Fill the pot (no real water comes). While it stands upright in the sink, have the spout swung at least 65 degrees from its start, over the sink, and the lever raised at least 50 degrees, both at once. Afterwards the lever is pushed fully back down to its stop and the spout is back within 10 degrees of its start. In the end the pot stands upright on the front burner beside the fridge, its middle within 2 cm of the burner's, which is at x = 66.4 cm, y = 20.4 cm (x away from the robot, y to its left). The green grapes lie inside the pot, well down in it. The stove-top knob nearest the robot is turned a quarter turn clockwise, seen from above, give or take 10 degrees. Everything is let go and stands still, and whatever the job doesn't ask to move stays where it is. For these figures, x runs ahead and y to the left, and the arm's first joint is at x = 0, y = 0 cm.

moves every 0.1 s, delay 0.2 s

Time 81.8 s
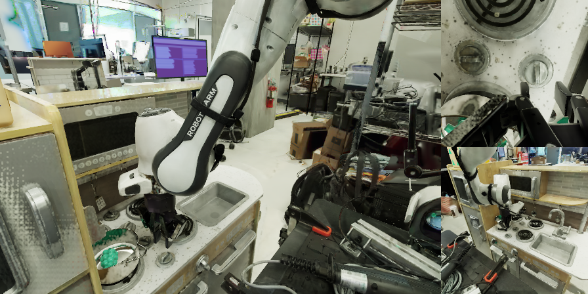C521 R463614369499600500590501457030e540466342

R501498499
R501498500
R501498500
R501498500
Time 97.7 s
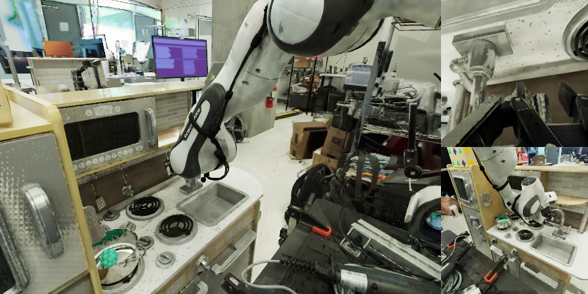C521 R460602440465582546420500439038e536483345

R498502504
R499501503
R500500503
R500500503
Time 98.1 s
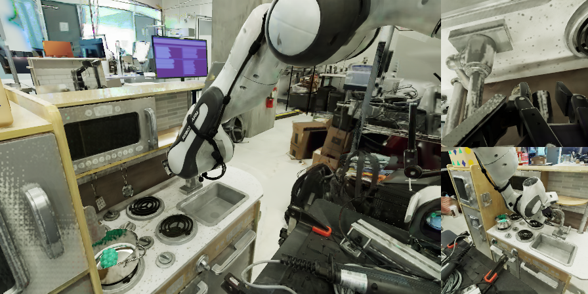C521 R458602443465581546420500439031e536486346

R501500502
hold
hold
R500500500500500500493
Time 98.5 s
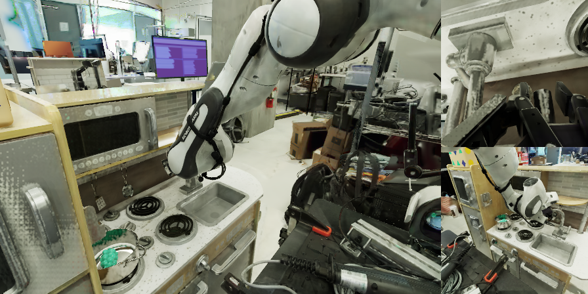C521 R458602443465581547420500440031e536487346

R500500499500500500493
R499500499500500500495
hold
hold
